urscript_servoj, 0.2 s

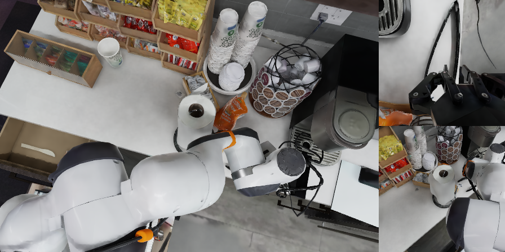R joints -49 34 -12 -105 6 144 -150, 327 -585 258, 0 -11 -99, -100 6 0, 40. Camera 199 -334 1177, 27 6 -96, 23 -97 0
servoj([-0.8534, 0.5896, -0.2050, -1.8364, 0.1004, 2.5066, -2.6188])
rq_move(138)

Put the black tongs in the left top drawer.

servoj([-0.8532, 0.5956, -0.1993, -1.8970, 0.0779, 2.5790, -2.5543])
rq_move(139)
